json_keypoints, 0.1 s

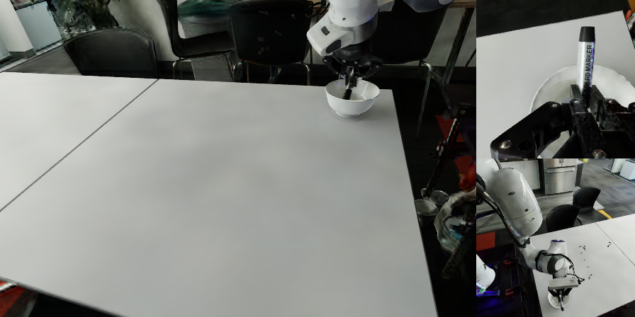R 405 -262 79, -12 -50 -86, -97 25 -1, 15. Camera 462 493 405, 26 -75 -61, -96 -27 -8
{"arm": {"points": [419.2, -202.1, 182.4, 421.7, -266.3, 79.5, 387.8, -257.4, 79.2]}}

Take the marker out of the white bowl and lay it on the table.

{"arm": {"points": [431.2, -185.2, 257.1, 429.5, -231.1, 145.7, 410.0, -226.0, 145.7]}}
